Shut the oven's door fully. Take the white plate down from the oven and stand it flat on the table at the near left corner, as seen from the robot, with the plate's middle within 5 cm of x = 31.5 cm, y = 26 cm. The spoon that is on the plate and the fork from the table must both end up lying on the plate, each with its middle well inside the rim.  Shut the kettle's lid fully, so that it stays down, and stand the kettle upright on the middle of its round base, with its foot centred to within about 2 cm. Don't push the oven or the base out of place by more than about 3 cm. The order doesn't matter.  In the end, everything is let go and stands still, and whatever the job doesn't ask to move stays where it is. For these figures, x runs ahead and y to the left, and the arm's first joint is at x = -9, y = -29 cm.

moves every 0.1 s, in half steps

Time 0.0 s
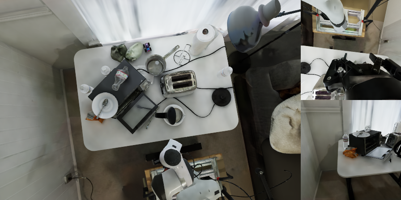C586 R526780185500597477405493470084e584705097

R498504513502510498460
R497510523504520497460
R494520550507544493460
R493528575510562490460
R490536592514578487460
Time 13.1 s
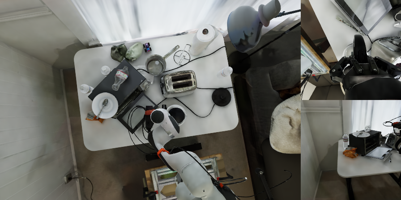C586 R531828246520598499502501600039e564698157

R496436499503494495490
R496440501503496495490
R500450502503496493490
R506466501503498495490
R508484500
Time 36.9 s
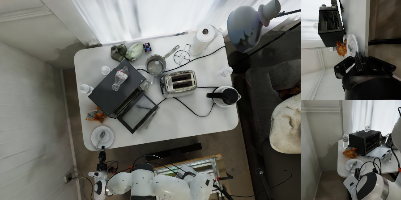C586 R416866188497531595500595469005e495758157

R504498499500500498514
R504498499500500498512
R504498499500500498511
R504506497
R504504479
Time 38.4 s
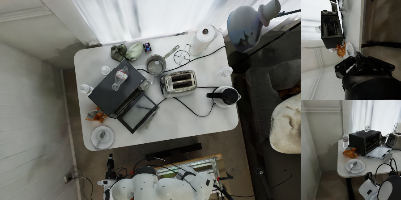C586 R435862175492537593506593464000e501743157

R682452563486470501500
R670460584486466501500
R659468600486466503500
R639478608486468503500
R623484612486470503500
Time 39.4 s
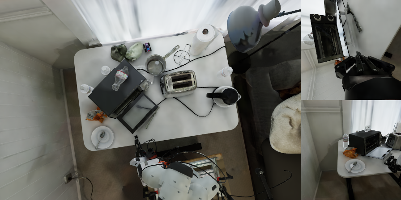C586 R478860208472550582519586453000e532714170

R496488501497490505500
R491488494499492506500
R489488494499494506500
R489488494499494506500
R489488496499494506500
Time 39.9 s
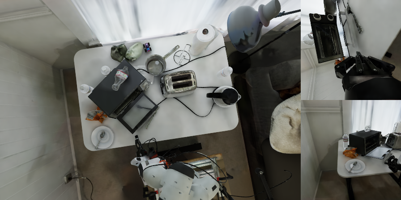C586 R478860208470551581519586453000e533713169

R491490496499494504500
R493492497
R498496498
hold
hold
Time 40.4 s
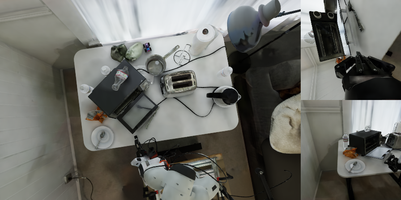C586 R477859207467550580519586454000e534712168

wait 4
R491502514
R484502532
R476502552
R469504568
R470488563
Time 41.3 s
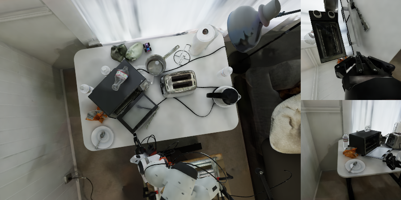C586 R475858213466550580517586453000e536711170

R470474555
R465440548499500494500
R456404552499500494500
R447382560496500493500
R440370565494500493500
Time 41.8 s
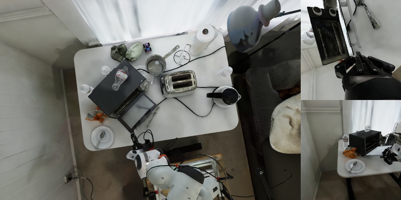C586 R470850219468556576520583447000e541707167

R432376569493500493500
R427388574488500492500
R422410579486500491500
R417426584486500491500
R414444587486498491500
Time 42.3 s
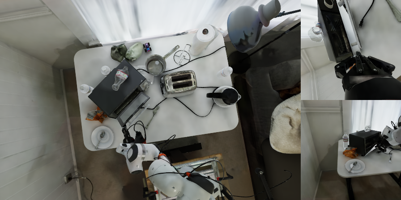C586 R460833229471564571523577441000e547703162

R412460587484498491500
R420482578484498491500
R426500568486498493500
R440514555489498494500
R450522545491500494500
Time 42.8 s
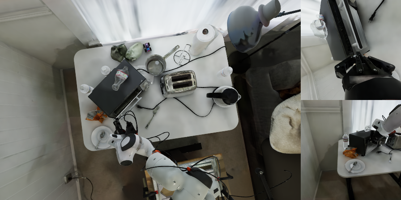C586 R447825241472570566525572435000e546706167

R464524532493500495500
R476524521495500495500
R484522513495500495500
R486520513
R486518513
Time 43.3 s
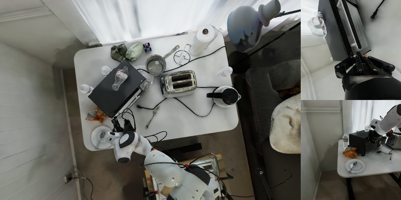C586 R445825243473571565526570434000e544707170

R486516513
R486516513
R488512513
R488506511
R488504511
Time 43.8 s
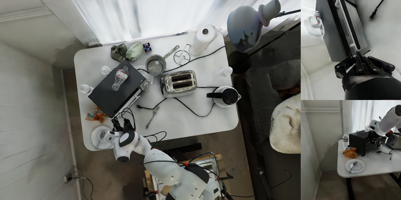C586 R445827243474572564527569433000e544708171

R488502511
R488502511
R495498495498502502500
R504496479497504505500
R523490442490518510500
R544484405481530516500
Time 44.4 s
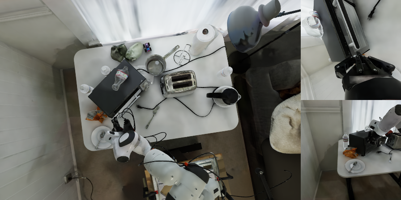C586 R445828241474574562523567429000e544707170

R565482389470556522500
R585478385464574526500
R607490415459592531534
R623504442457602531534
R641528479453610532531
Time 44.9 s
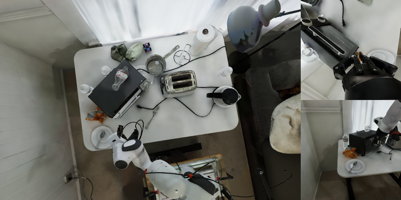C586 R452826227484585551480547414012e548702161

R649546502452614532522
R653558518453616532512
R649566521455618530500
R642570518457622527500
R635572513460624524500
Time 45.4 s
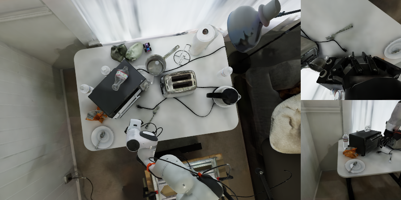C586 R479836234495596528414510450033e554701163

R629576510463624520500
R622580510464624515500
R612580508467616511500
R603576503469610506500
R586566499474594503500
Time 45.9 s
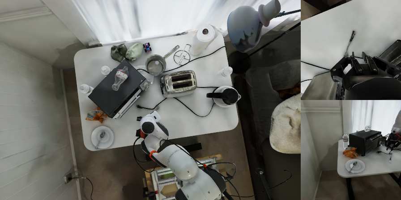C586 R500849241498599510402496520033e556704170

R571556496476580501500
R549542492481560498500
R538532486483546497500
R525520481487528495500
R518512476489518494500
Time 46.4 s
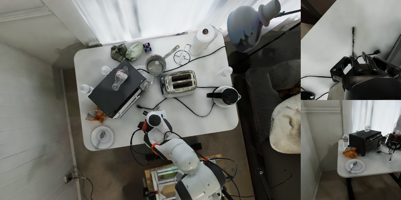C586 R507855244497600504413496549033e557707176

R513508473491512494500
R512506471491508494500
R514506469491506494500
R514506469491506494500
R511504473493506495500
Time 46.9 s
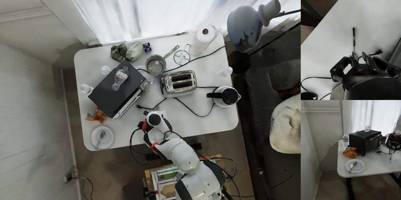C586 R508855243499600501415498552033e557707176

R506502480495504497500
R503500485
R502498489
R500498492
R501496496
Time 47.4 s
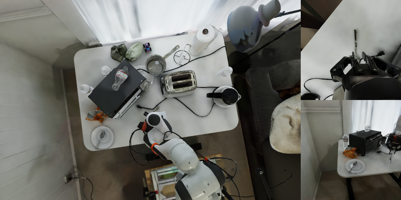C586 R508856241500600499415500553033e556707176

R502496498
R502494500
R502494502
R502496502
hold
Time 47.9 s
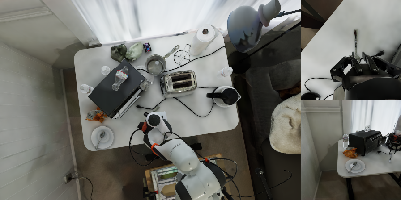C586 R508855241500600500415500553033e557706175

hold
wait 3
R498518502
R498534502
R498552502
R495566507
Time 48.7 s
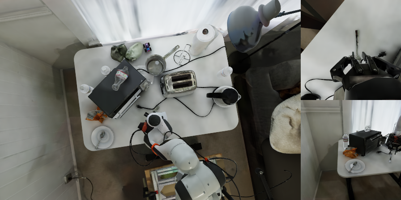C586 R509858239500600499416501553033e556707176

R494566509
R492560512
R491550516
R489544518
R490538520
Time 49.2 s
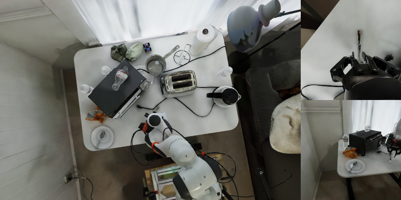C586 R509865238500600498416501554033e554711181

R490534520
R489532518
R489530518
R491526518
R491522518
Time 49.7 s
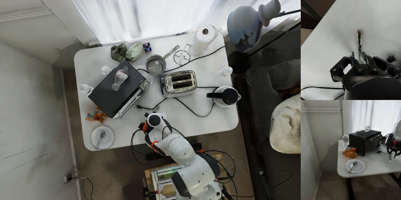C586 R509868238500600498416501554033e553712183

R491520518
R491518518
R491516518
R493516514
R494512509
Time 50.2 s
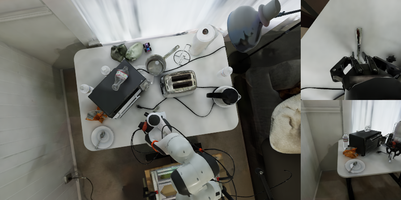C586 R508869240500600499415500553033e553714184

R497508505
R500500500
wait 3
R502502498
R502504498
R502504498
R502504498
R502504498
R502504498
R502504498
R502504498
R502504498
R502504498
R502498498
R502494498
R502494498
R502494498
R502494498
R502494498
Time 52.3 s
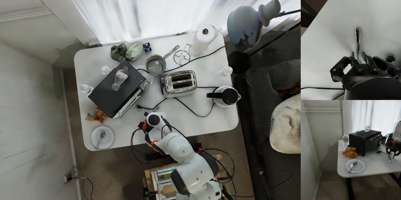C586 R508869241500600500415500553033e552714185

R502494498500500500466
R502494498500500500466
R502494498500500500469
R503490495500500500479
R503490495498500500489
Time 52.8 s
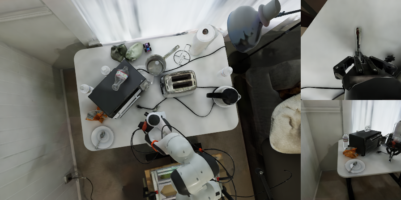C586 R508869241500600500415500553010e553714184

R503490495498500500490
R503490495498500500490
R503490495
R503490495
R501490496
R501490496
R503492495
R503496495
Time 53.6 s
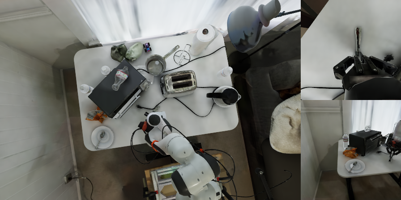C586 R508868241499600500416499554010e553713184

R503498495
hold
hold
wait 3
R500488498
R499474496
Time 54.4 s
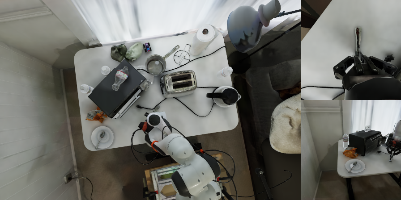C586 R508867240499600499415500553010e553713183

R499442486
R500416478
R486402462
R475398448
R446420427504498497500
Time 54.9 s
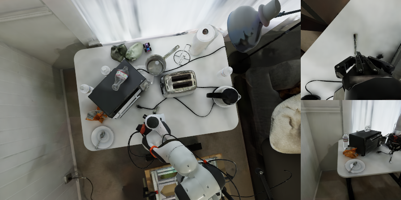C586 R505855237499600498415500553000e556706174

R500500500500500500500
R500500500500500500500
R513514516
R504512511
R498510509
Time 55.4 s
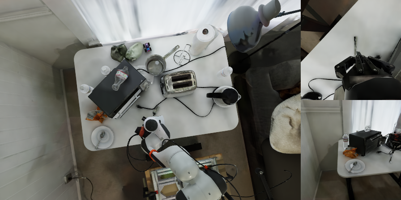C586 R504851233500600499415500552000e556703169

R495510507
R495510507
R502524518500502500523
R510538529500502500523
R514558540502502502520
R516572550504500501510
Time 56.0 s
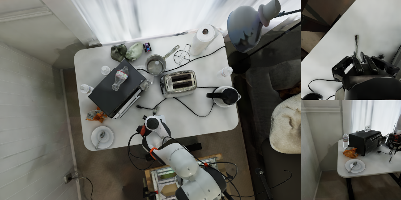C586 R506853234500600497415502553021e556704171

R509578545
R501576536
R491564526
R486552521
R484534520506500501500
